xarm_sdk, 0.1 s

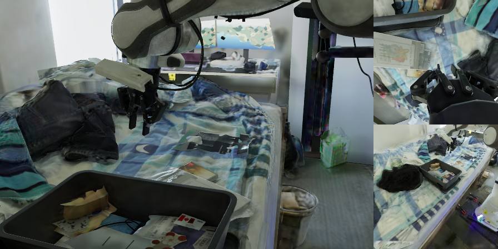R 633 -236 188, 17 -2 -98, 97 -18 17, 38. Camera 206 490 521, 35 -86 -36, -92 -38 0
arm.set_servo_cartesian([633.2, -235.6, 188.2, 170.0, -0.6, 79.7])
arm.set_gripper_position(370)

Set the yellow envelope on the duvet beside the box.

arm.set_servo_cartesian([618.0, -198.1, 192.2, 169.9, 0.0, 78.3])
arm.set_gripper_position(368)
